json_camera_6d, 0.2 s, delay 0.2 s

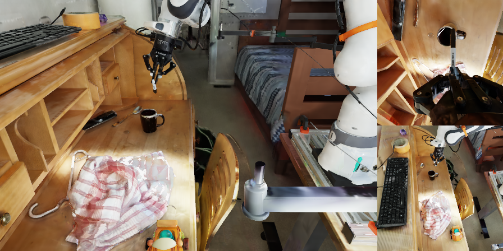R -130 -171 923, -28 94 19, 96 29 0, 10. Camera 532, 0 -87 -48
{"arm": {"position": [-0.130, -0.171, 0.923], "rotation": [0.054, -0.186, 0.981, 0.958, 0.287, 0.001], "gripper": 0.010}}

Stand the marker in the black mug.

{"arm": {"position": [-0.176, -0.167, 0.922], "rotation": [0.336, 0.090, 0.938, 0.868, 0.358, -0.345], "gripper": 0.000}}
